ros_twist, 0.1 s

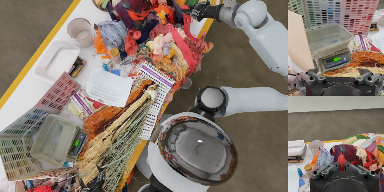R 290 -540 502, 85 -5 -53, -7 -100 -2, 12. L 297 329 203, 78 -22 -58, -26 -96 2, 101. Camera 134 46 1265, 12 -19 -97, -85 -53 0

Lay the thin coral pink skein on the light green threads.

right_twist: {linear: {x: -0.033, y: 0.081, z: 0.235}, angular: {x: 0.04, y: -0.23, z: 0.79}}
right_gripper: {position: 0.000}
left_twist: {linear: {x: 0.000, y: 0.000, z: 0.000}, angular: {x: 0.00, y: 0.00, z: 0.00}}
left_gripper: {position: 0.101}
